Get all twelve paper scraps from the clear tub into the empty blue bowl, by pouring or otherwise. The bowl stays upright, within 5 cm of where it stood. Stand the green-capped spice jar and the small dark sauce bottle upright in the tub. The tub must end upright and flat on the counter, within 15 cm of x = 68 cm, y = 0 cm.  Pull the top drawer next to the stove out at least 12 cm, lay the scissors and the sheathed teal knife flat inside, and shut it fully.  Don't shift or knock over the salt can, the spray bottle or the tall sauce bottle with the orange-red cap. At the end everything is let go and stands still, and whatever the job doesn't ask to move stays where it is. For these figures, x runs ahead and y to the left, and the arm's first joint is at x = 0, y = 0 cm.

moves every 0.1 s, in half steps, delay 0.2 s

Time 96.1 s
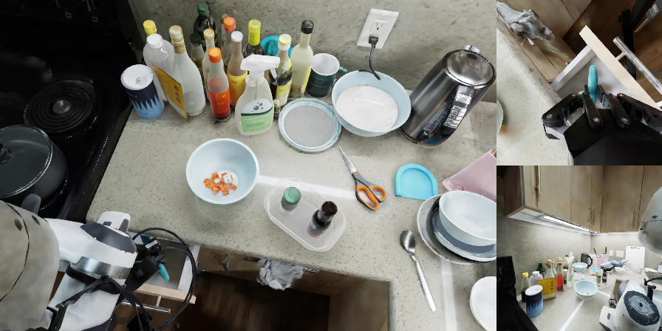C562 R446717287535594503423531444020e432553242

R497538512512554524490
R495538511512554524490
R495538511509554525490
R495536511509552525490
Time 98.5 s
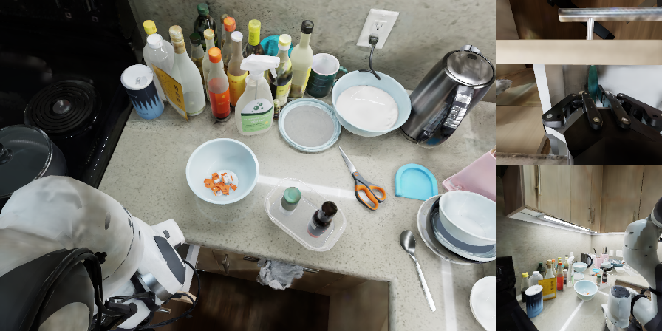C562 R446735289504600500402504518020e444568256

hold
hold
hold
R500502500500500500517
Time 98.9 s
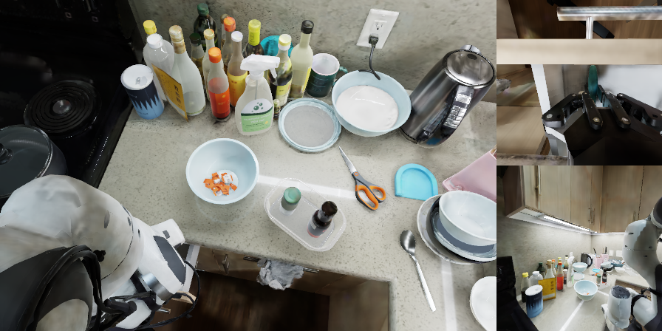C562 R446735289503600500402503518020e444569256

R500502500500500500517
R500502500500500500517
R500500500500500500510
hold
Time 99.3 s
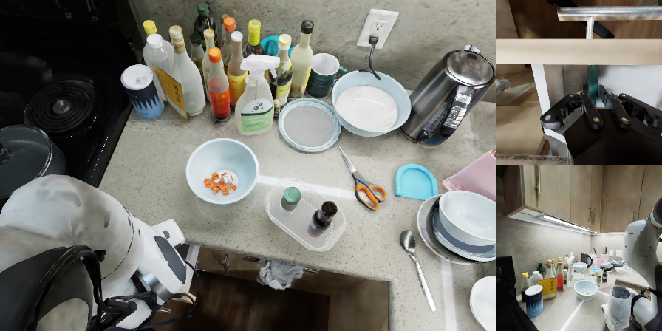C562 R446735289504600500402503518035e444569257

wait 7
R500482500
R500466500
R500446500
R502432494
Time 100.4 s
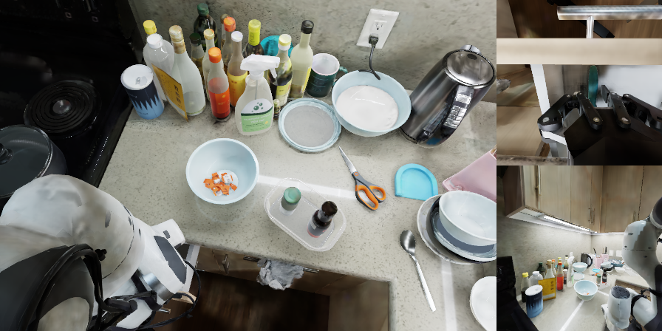C562 R446735290503600500402503518037e444569256

R515412485
R523400477496498494500
R539388469497494492500
R550380463498494490500
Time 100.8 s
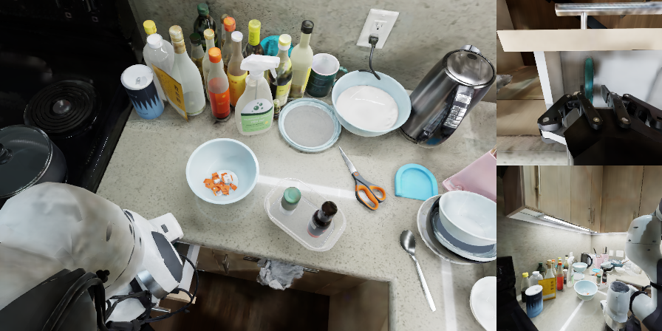C562 R446727293502600503402502519037e448562248

R564378460496492488500
R576380458496490488500
R585386462495490487500
R589394463495488487500
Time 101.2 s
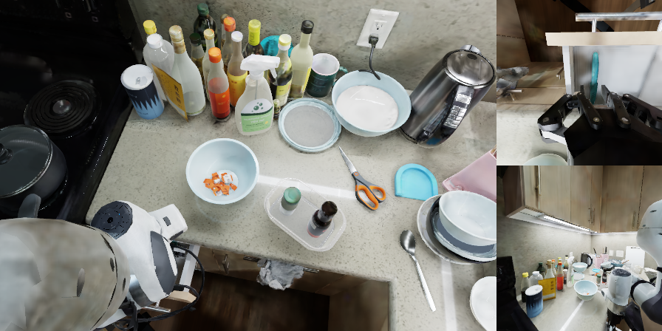C562 R452713294505600505402504518037e448553236

R587406469494488489500
R582418474495488491500
R578428479494490493500
R574436483493490495500
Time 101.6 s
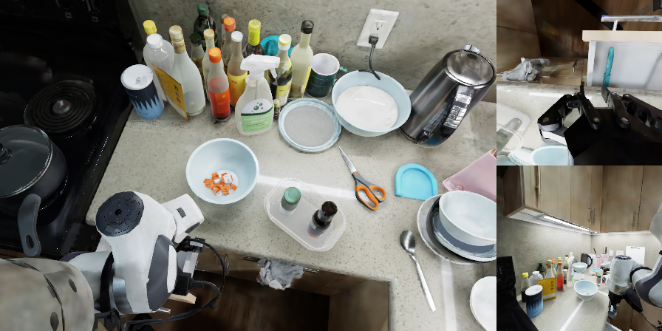C562 R466698294510599507402509515037e443545222

R572442493494490498500
R572444504494490500500
R573448513495490502505
R573452517495490502505
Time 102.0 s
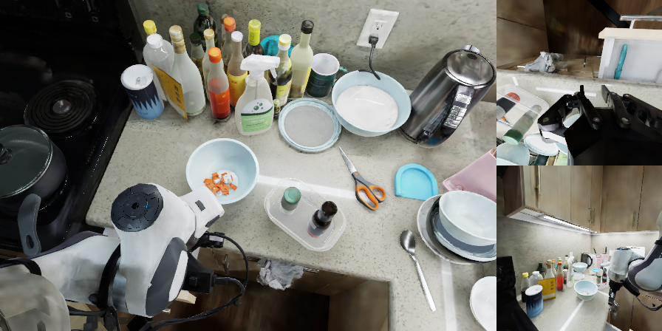C562 R478689295513599508402512513037e439542217

R574454520494490504507
R575458523494490504500
R574462526495490507506
R572468530494490508500
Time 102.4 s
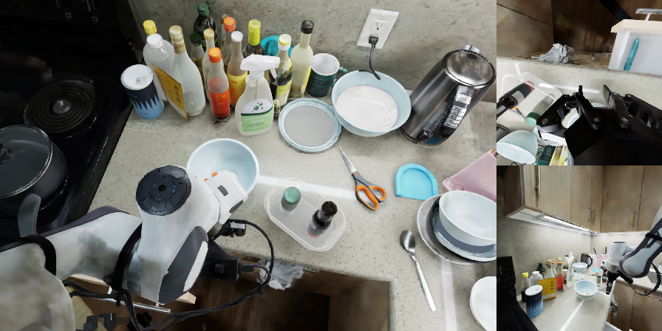C562 R489681299514599509401513510043e439542216

R573474533495490511506
R573478537495488511500
R574482540496488514506
R574484542496488514500
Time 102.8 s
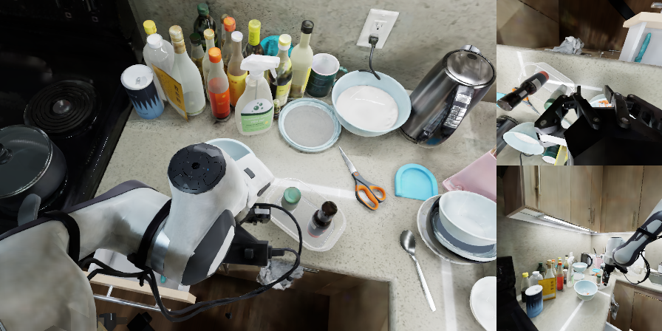C562 R501674304515598510401514507050e442543216

R576486542496488514507
R576486542498488514500
R576488542498488514506
R577490543500486515500
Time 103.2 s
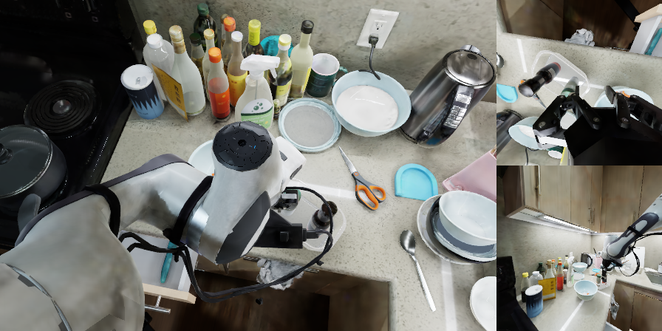C562 R514670310513599510401513504057e448545219

R577492543500486515506
R579494544501486513500
R581498540503484514507
R581500540503484514500
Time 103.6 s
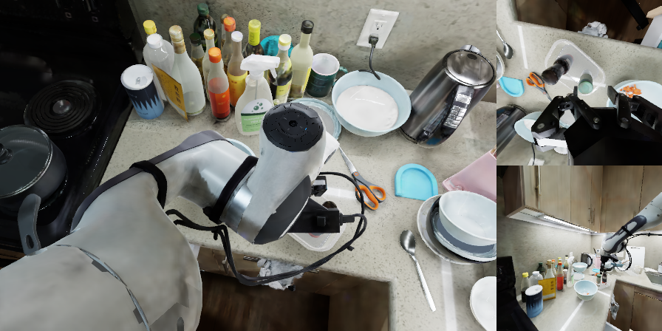C562 R526666315511599512401511501063e455549222

R583504535505484515507
R584504533505482515500
R585508529505482515507
R587512525507480514500
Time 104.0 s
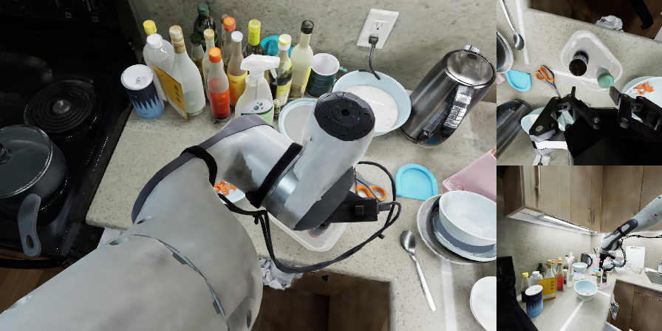C562 R540665319509599514401509496071e464554226

R588516524507480514508
R587520519510480513500
R586524517510480513507
R583528513512478514500
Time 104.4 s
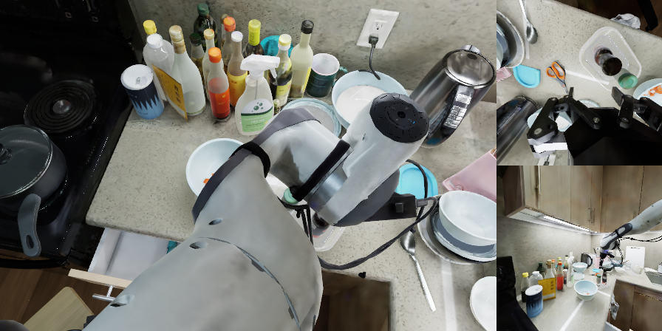C562 R556666321506598516401508490081e474562228

R582532512512478512500
R580536510512478512500
R576544510515478511500
R571546512515480511500
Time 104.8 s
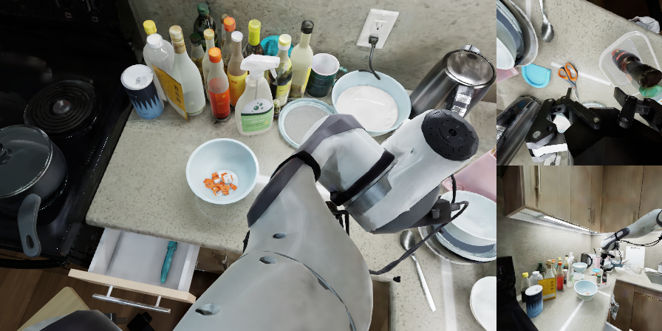C562 R568669320505598519402508484084e481570229

R548536516512482512500
R534536518512484512500
R521534522512486512500
R517532522511486509500
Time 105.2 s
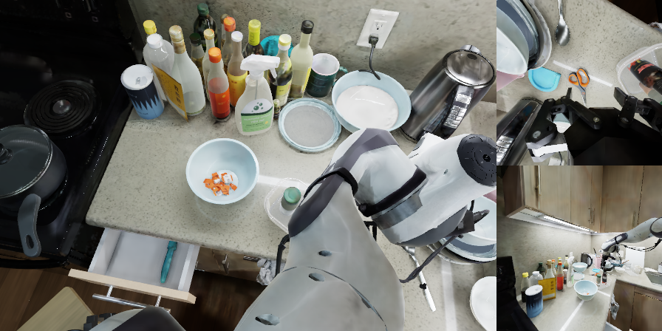C562 R579676318503597522403508479084e488579230

R511528520511488509500
R504526521511490511500
R498522521509490510500
R493518521509490510500
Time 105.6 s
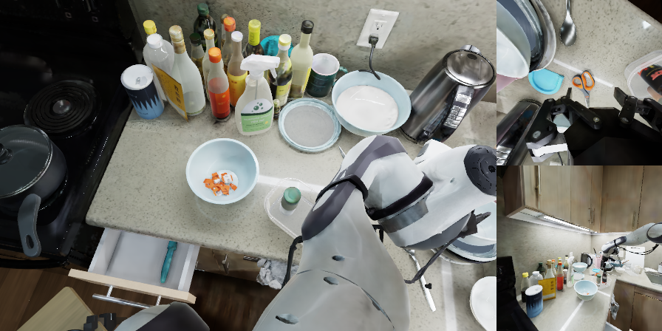C562 R583681319502597524403508476084e492585231

R490516520509490510500
R490516520507492509500
R490516520508492508500
R490512520508492508500
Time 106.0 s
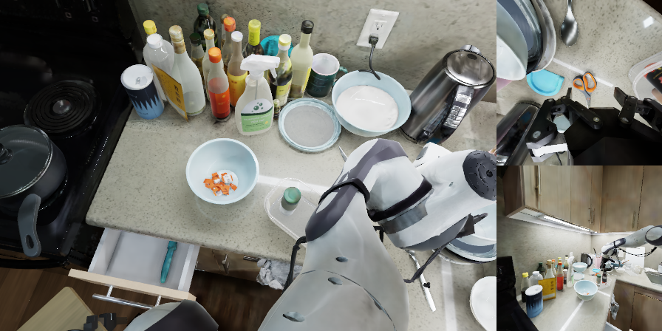C562 R584685320501597525403508476084e493589231

R489508517508492508500
R490502518508492508500
R491500516508492508500
R491498516508492508500
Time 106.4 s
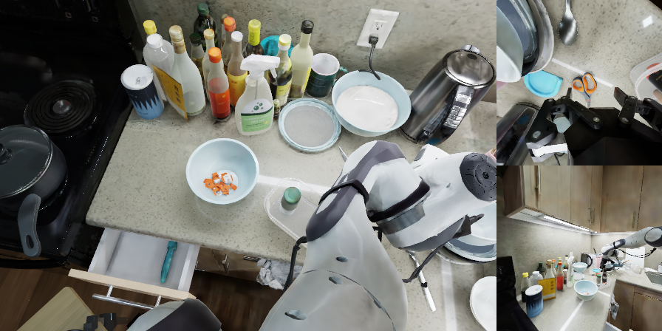C562 R584687320501597525403507476084e493590232

R489498515506492507500
R491498511506494507500
R492498508505496504500
R497500503
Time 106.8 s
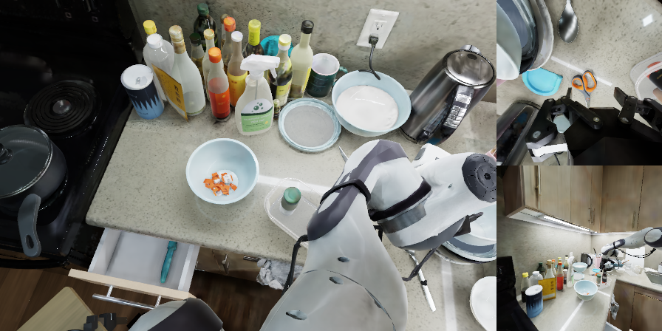C562 R583687322499596527404506474084e494591232

hold
hold
hold
hold
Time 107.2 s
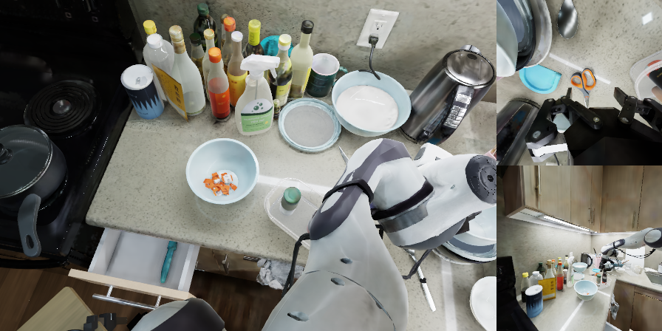C562 R583687323497596528404505473084e494592232

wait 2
R503506514498504499500
R507512529496508498500
R515526543497512497500
R521540552497516497500
R522552542496514498500
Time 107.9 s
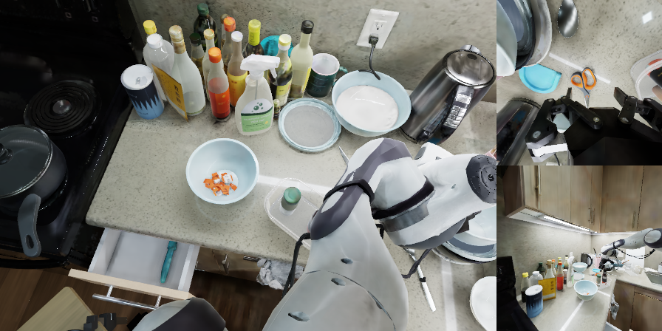C562 R583687324497596529404505473084e494594233

R523560529496512498500
R522558516496510498500
R521554507494508498500
R518542503495506496500
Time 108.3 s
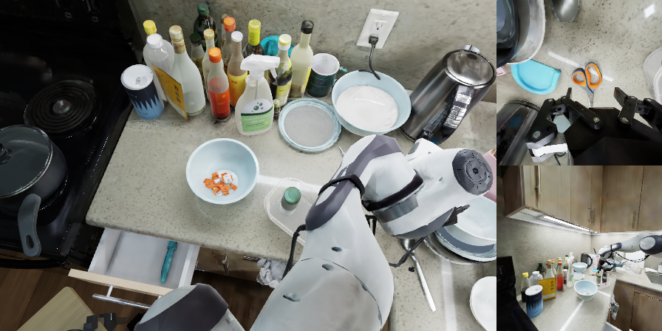C562 R583695330497595530403504477084e495603237

R514532504495506496500
R511526505493506495500
R511522505494504493500
R512518503494504493500
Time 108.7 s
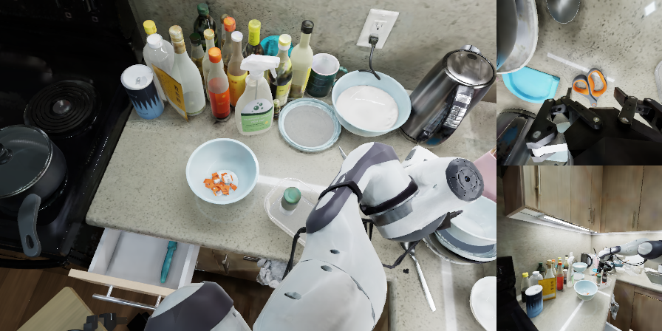C562 R584701330496595530403503478084e495609238

R510516502494504493500
R513512501494504493500
R513510501494504493500
R513508501494504493500
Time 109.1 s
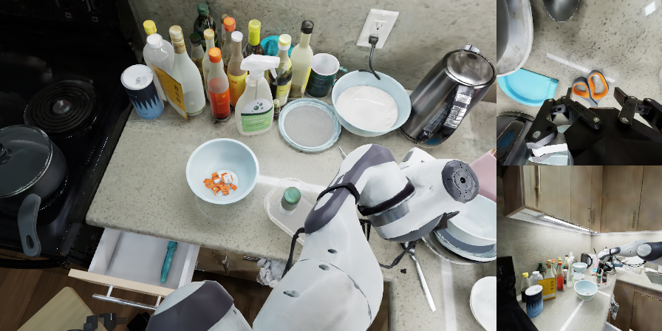C562 R584703331496595530403503478084e495611239

R511506500494504493500
R511506500494504493460
R511504500494504493460
R511504500494504493460
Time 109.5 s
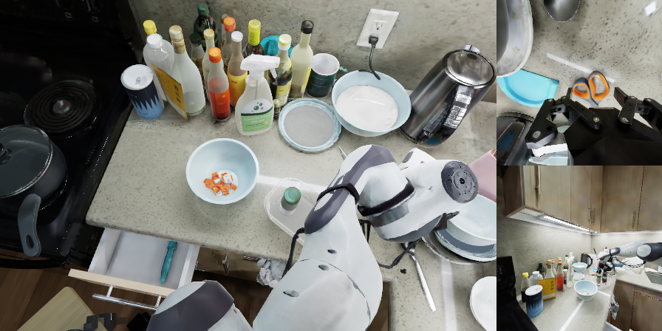C562 R584703331496595530402503478083e495612239

R508504501495504496460
R506504500497504497460
R504504500499502497460
R503506497
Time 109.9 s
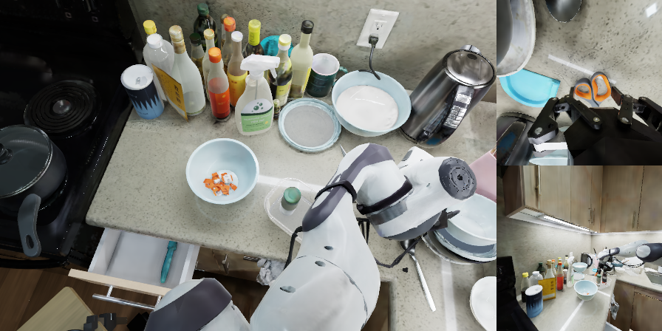C562 R585703331498596528402504479074e495612240

R503506497
R503506497
R503506497
R502492494
R501478492
R497456486
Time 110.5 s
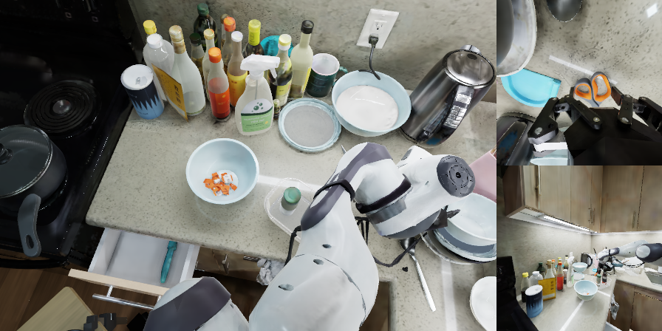C562 R585703331499596528402505479074e495612240

R494436482
R488412478
R480396474
R474414478
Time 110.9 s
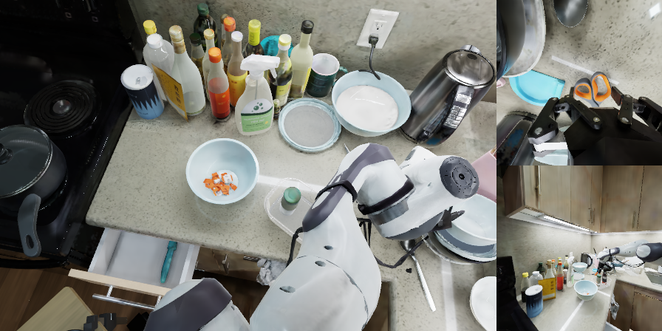C562 R588701330501596528402507480074e495611239

R470438483498498506490
R467462486499498508490
R466478488499498508490
R468482489499498508490
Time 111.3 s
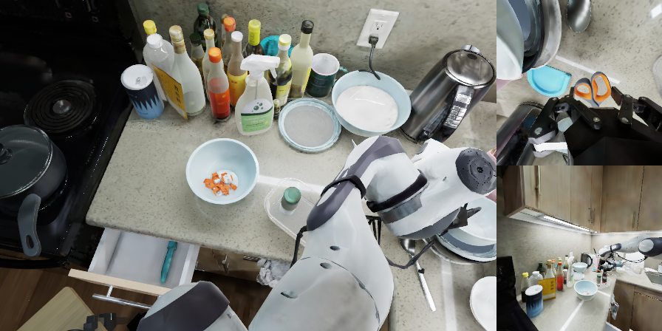C562 R589691328503596528402509480074e495603237

R472478490499500508490
R474478494500500506490
R474484496500498506490
R475496498500498506490
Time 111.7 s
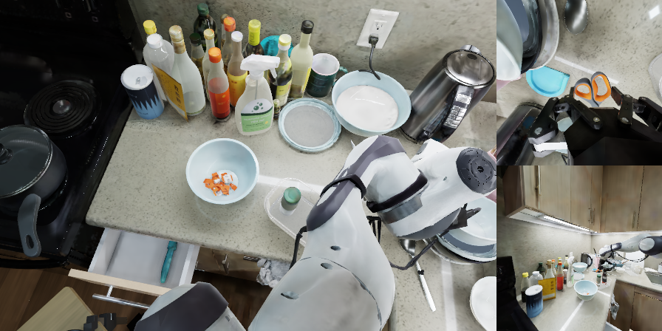C562 R588690327502596527402508480074e494601237

R479504498500498506490
R489510500
R497508501
R504504502
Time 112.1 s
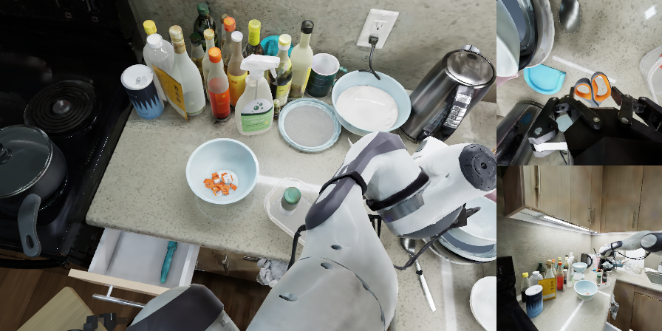C562 R585688327500596527402505480074e494597236

R505502504
R505500504
R505500504
R505500504
R505500504
R505500504
R506500502
R506502502
R506502502
R505502504
R503504503
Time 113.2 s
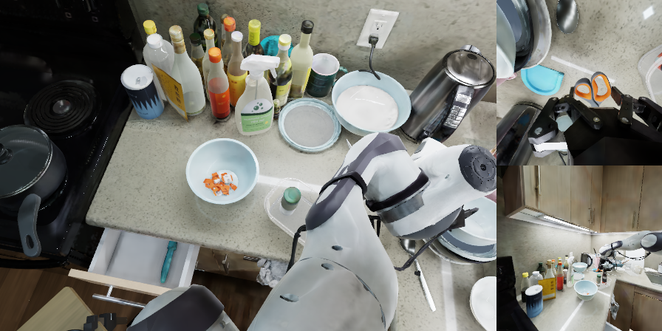C562 R585688327499596527402505480074e494597236

R501504503
hold
hold
hold
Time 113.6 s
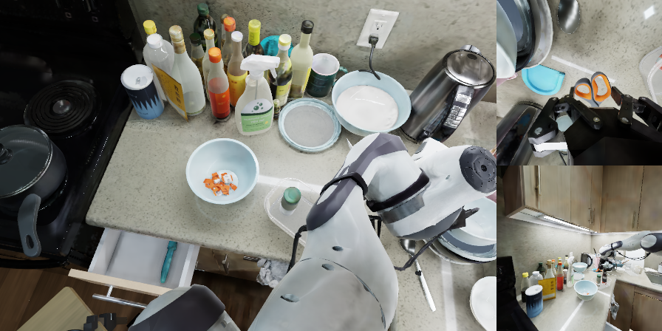C562 R585689327499596527402505480074e494598236

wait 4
R494480498
R487462495
R474432489497500501490
R460408481495498502490
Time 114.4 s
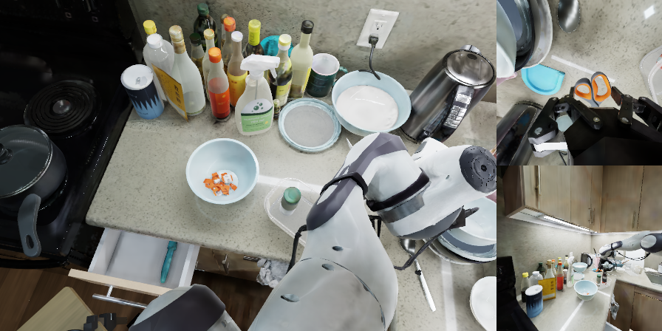C562 R585688327499596528402505480074e494598236

R436390467490498502490
R418384453488500504490
R405396441486500503490
R399412432484502502490
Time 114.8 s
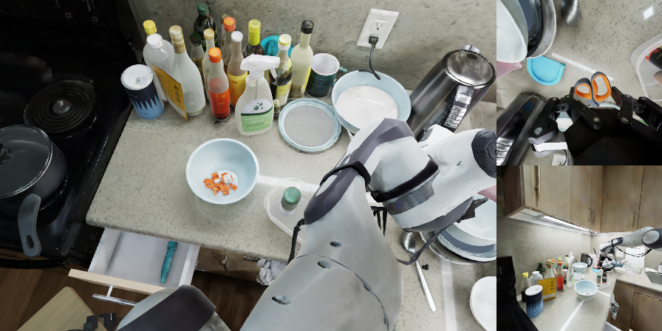C562 R582677328499596528403505477074e491591235

R398432423483504504490
R395448419481506503490
R397460416482506501490
R395464415483506499490
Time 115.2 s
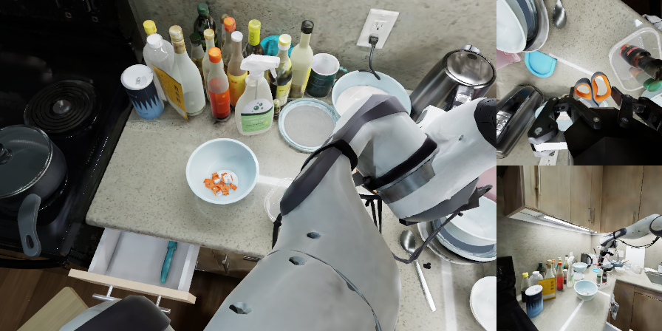C562 R572663324498597523403504475074e484575231

R396470411483506499490
R397474409484506498490
R397480409482508497490
R397486409483508495490
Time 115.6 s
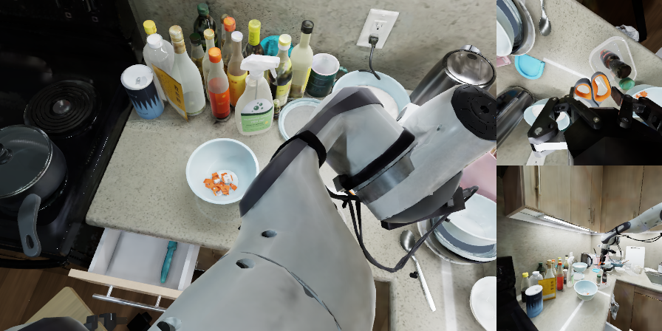C562 R558657317496599516404500473074e475562227

R397490409483508495490
R399494410483506493490
R400498413484506491490
R403502412482506490490
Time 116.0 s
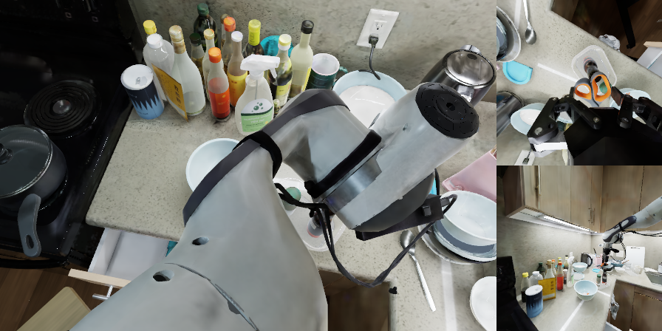C562 R545655309495599509404497473074e466554223

R404506412483506489490
R406508413484506487490
R408512414484506487490
R410514415485504485490
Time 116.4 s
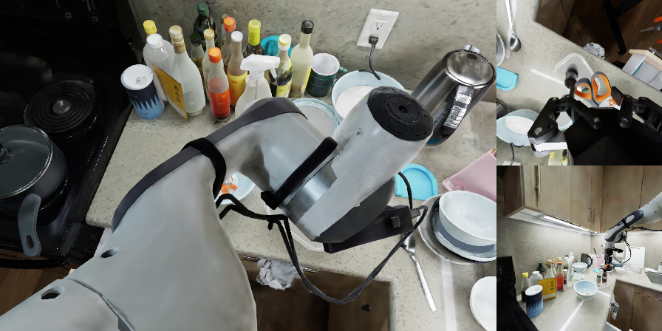C562 R533655302494600503404495472074e457548219

R413516414486504486490
R414518414486504486490
R414520414486506486490
R416522415487506484490
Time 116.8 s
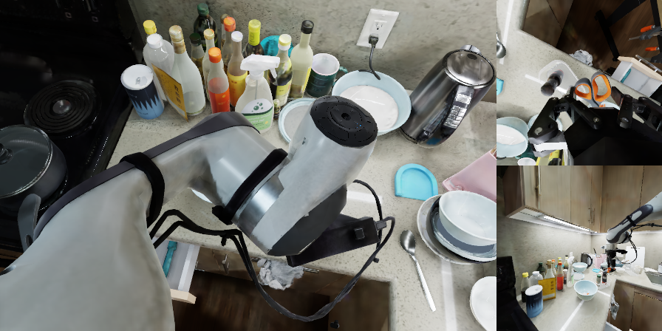C562 R520656295495600496404494471074e448544215

R418526416487504484490
R418528416487504484490
R420530417487504484490
R421530419488504482490
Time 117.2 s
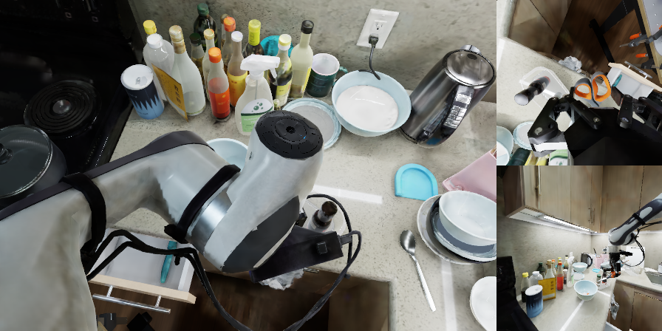C562 R507659287496599490405493471074e439541212

R423534420488504482490
R423534420488504482490
R425538421491504481490
R428540422491504481490
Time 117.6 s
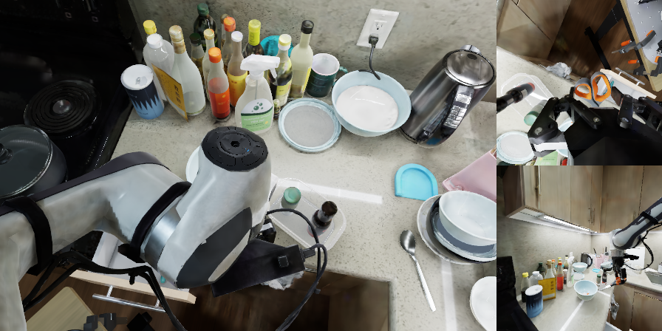C562 R494663280498599483405493471074e431540208

R430544423491504481490
R431546426491504481490
R432550428493504480490
R435554432493502480490
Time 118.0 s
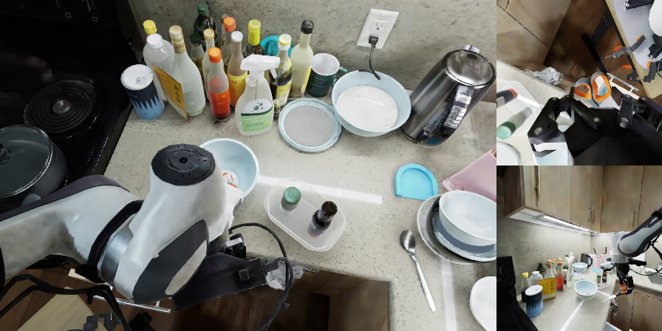C562 R482669273500598478405493470074e425539205

R437558437493502480490
R440562440494504478490
R443568450494504478490
R446572458496506479490
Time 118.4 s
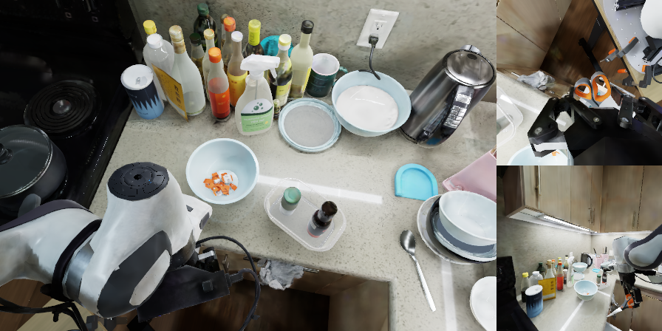C562 R470676268504596473405495470074e420539203

R449576472496506479490
R450582485496508479490
R451584503496510479490
R452586517497512481490
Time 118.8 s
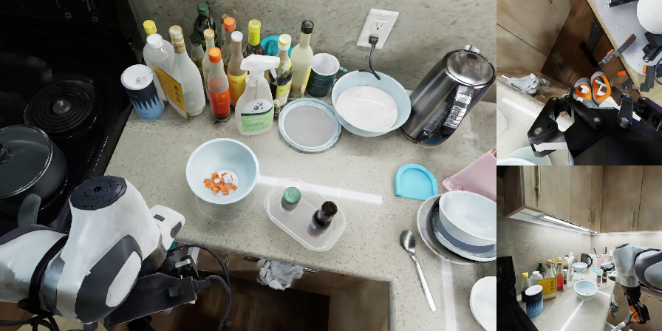C562 R461685265511595470405502470074e420539206

R454582533500514485490
R457578547501518487490
R456576558506520492490
R453574561507520494490
